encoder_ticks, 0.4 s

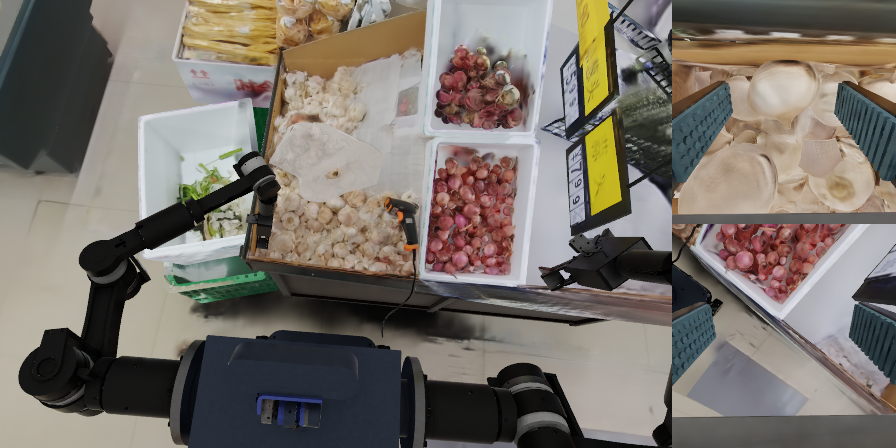R joints 51 -3 -110 101 123 -20, 300 -498 453, 29 -1 -96, 61 -77 20, 84. L joints 15 79 -61 108 -88 38, 436 191 33, 0 18 -98, 100 0 0, 70. Camera 54 -45 1295, 32 1 -95, 7 -100 1
2628,2013,795,3192,3444,1823,84,2220,2947,1356,3281,1046,2485,70

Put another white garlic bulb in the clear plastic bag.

2628,2013,795,3192,3444,1823,84,2230,2943,1356,3288,1057,2489,71
